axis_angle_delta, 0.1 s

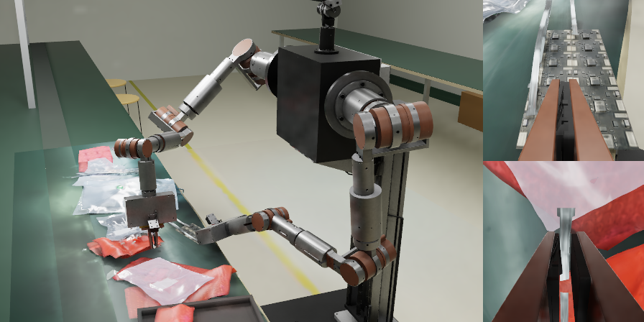R 588 -51 50, 0 17 -99, 100 -2 -1, 6. L 416 -105 24, 34 -81 -47, -92 -38 -1, 0. Base. Camera 843 1458 858, -31 -89 -34, -94 33 0

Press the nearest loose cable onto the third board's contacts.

right position: -0.1 0.9 0.3; gripper: 0.1
left position: 0.0 0.0 0.0
base: 0.0 0.0 0.0
